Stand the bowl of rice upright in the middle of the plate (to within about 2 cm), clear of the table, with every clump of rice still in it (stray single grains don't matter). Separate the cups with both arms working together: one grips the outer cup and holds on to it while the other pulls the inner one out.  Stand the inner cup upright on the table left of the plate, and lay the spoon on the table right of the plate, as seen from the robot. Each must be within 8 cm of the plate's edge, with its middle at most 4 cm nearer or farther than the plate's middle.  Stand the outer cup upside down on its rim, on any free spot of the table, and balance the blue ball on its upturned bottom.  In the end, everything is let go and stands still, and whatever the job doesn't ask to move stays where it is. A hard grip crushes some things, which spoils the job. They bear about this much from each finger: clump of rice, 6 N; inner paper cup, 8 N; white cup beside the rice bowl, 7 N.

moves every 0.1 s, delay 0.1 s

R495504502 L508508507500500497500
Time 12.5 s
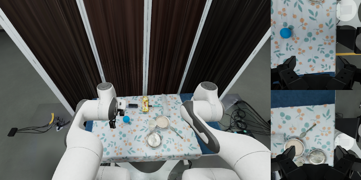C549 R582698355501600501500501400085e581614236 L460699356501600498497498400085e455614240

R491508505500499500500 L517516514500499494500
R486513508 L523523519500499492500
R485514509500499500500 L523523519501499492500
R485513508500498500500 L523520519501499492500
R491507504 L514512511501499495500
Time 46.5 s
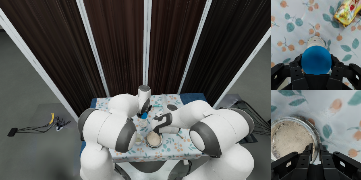C549 R542764362486599490581517555013e571612301 L509742392500600500585500553053e470612303

R500502500500500500513 L501508500
R500501500500500500513 L501505500
R500501500500500500505 L501504500
R502490501 L501503500
R505479502 L501502500
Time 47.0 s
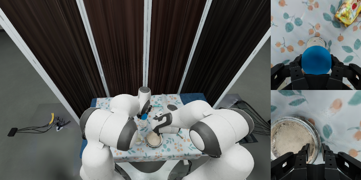C549 R542764362486599490581517555027e571612301 L509745392500600500585501553053e471613305

R519480503501499498500
R532489503501498496500
R527501501501499496500
R525502503502499497500
R527502503503498497500
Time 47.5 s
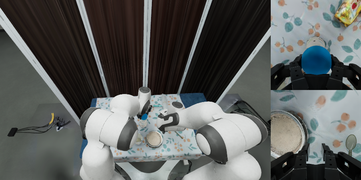C549 R553759365490599492581513557027e575609295 L509745392500600500585500553053e471613305

R537503502503498496500
R535503503502497496500
R526502503502498496500
R522502502502499497500
R519502501502499498500
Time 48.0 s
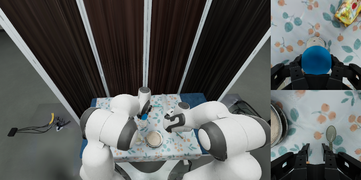C549 R568760367496600497580506560027e578609296 L509745392500600500585500553053e471613305

R515502501501498498500
R511501502
R509502501
R508501501501500499500
R508501501
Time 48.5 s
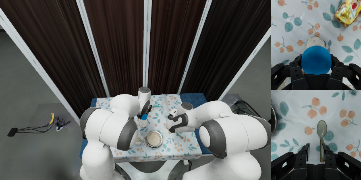C549 R574760368498600498579503562027e579610296 L509745392500600500585500553053e471613305

R508501500501499498500
R508502500
R507501500
R503501500
hold
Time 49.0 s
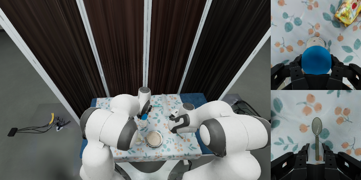C549 R578761368499600499578501562027e580610297 L509745392500600500585500553053e471613305

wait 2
R501509500 L500505499
R502518501500499500500 L499510499
R502523502 L499511499
R501520502 L499507500
R500513501 L500503500
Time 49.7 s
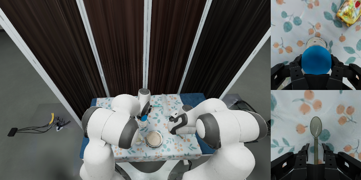C549 R579768368500600499578501563027e580613304 L509749391500600500585500553053e472614307

R500511501 L500503499
R500509501 L500503499
R500508501
R500503500
hold
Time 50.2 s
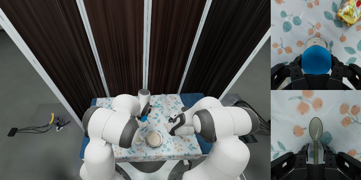C549 R578773369500600499578501563027e579615310 L509750391500600500585500553053e473614307

R500499500500499500474 L500500500500500500532
R500500500500499500474 L500500500500500500532
R500500500500500500478 L500500500500500500529
R500500500500500500487 L500500500500500500520
R500500500500500500493 L500500500500500500512
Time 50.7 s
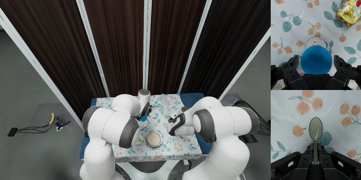C549 R578773369500600499577501563007e579615310 L509750391500600500585500553078e473614307

R500500500500500500493
R500490500500500500493 L500488500
R500481500 L500477500
R500476499 L498464499
R501479498 L496462499
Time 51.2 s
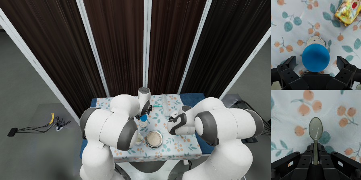C549 R578768369499600500577501563008e580613306 L509744391501600500585499553085e471613304

R501491498 L489466497
R500498499 L485469495
L484475494
L485477494
L486480494
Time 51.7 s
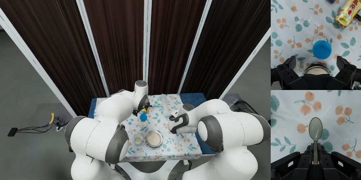C549 R579764369499600499577501563008e580611301 L504727389501600500585500553085e463608293

L486482495
L488485495
L491490497
L493492498
L494493498
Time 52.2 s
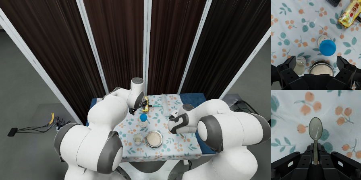C549 R578764369500600499577501563008e580611301 L499719387500600500585500553085e459607286

L494493498
L495494498
L495494498
L495494498
L495495498
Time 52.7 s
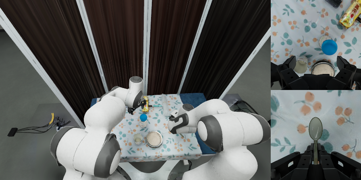C549 R578764369500600499577501563008e580611301 L497716386500600500585500553085e458606283

L496497499
hold
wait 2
R495500496500505500493
R490501493500510500493
R482501487500515500493
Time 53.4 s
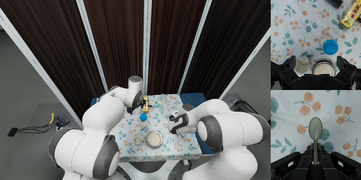C549 R577765368500600499581501559008e580611301 L496715386500600500585500553085e457606282

R479500485500518500493
R478500484500518500493
R479502485500519500493
R480503485501519500493
R479503485501519500493
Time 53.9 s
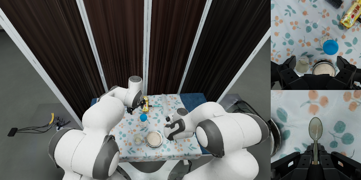C549 R567766360500600499596501528008e577610298 L495715386500600500585500553085e457606282

R480503486500517500493
R483503487500515500493
R491509493500508500493
R496516496500502500493
R500515500
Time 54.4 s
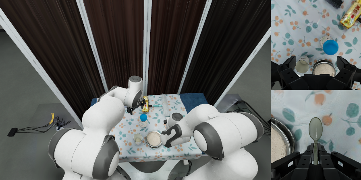C549 R559768355500600500600500505008e574610298 L495715386500600500585500553085e457606282

R500509502
hold
hold
R500500500500500500517
R500500500500500500517
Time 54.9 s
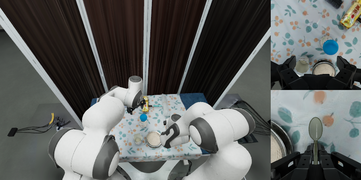C549 R559773355500600500600500504008e572613304 L495715386500600500585500553085e457606282

R500500500500500500516
R500500500500500500507
R500486500
R500472500
R505455502500500500540
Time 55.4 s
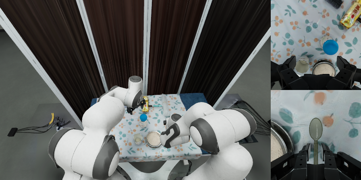C549 R559772355500600500600500504024e573612303 L495715386500600500585500553085e457606282

R510451505500500500540
R519452513499500500540
R524453518499500500540
R521462517499500499540
R514471511499500499533
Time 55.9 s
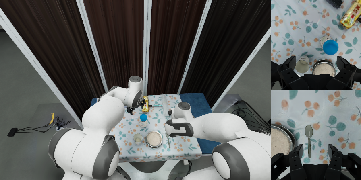C549 R567745362499600500600501504057e581606276 L495715386500600500585500553085e457606282

R505489503499500500524
R502497501500500500516
R501501498500500500508
hold
hold
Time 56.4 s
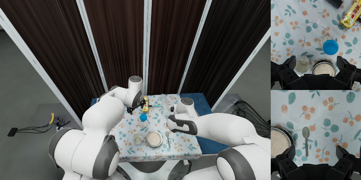C549 R569740364499600500600501504085e583606272 L495715386500600500585500553085e457606282

hold
hold
hold
hold
hold
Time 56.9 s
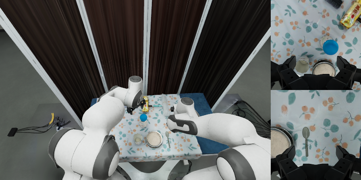C549 R569740364499600500600501504085e583606272 L495715386500600500585500553085e457606282

hold
hold
hold
hold
hold
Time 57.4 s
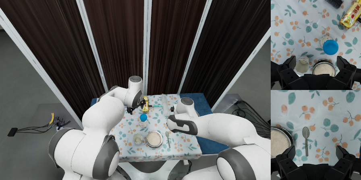C549 R569740364500600500600500504085e583606272 L495715386500600500585500553085e457606282

hold
hold
hold
hold
hold
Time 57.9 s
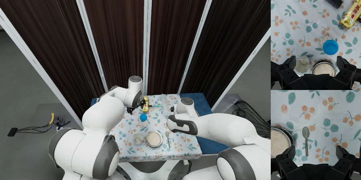C549 R569740364500600500600500504085e583606272 L495715386500600500585500553085e457606282

done
